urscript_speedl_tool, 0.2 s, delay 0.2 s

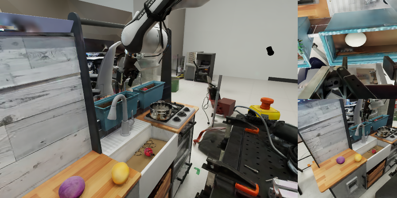R -118 208 767, -31 92 23, -61 0 -80, 62. Camera 542, 0 34 94, 100 0 0

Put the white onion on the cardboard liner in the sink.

speedl(in_tool([-0.022, 0.002, 0.007, 0.01, -0.02, 0.04]), a=5)
rq_move(77)
